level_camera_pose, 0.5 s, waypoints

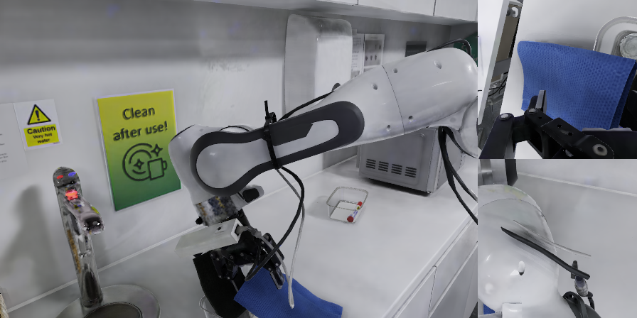R 29 440 530, 41 89 -20, -80 46 39, 88. Camera 516, -1 30 95, 100 4 0
R507610382541589480420546539088

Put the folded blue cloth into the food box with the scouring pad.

R507609382542588480421547539033
